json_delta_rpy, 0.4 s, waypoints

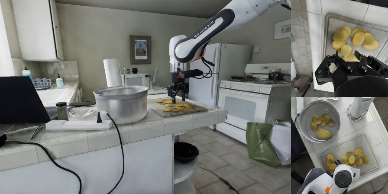R 648 -36 38, 0 -6 -100, 27 96 -6, 69. Camera 219 692 243, 67 -71 -21, -73 -68 -3

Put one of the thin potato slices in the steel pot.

{"arm": {"position": {"x": -2.1, "y": 0.6, "z": -23.0}, "rotation": {"roll": -0.1, "pitch": -0.5, "yaw": -0.2}}}
